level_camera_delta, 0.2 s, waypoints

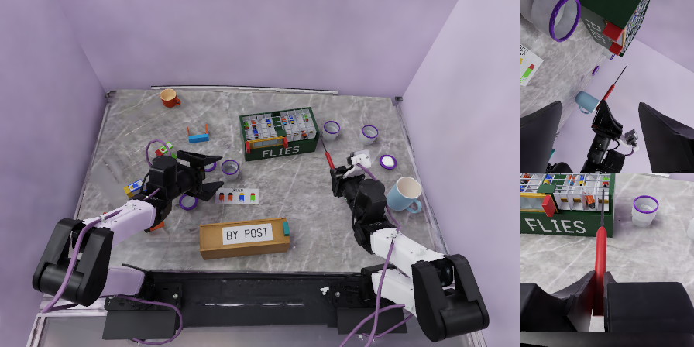R 242 825 496, -24 18 95, 97 0 24, 12. L -106 820 488, 54 44 71, 0 -85 52, 82. Camera 965, 2 86 51, 100 -2 0

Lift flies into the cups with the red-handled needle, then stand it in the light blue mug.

R493535494501498500488 L500500500500500500499
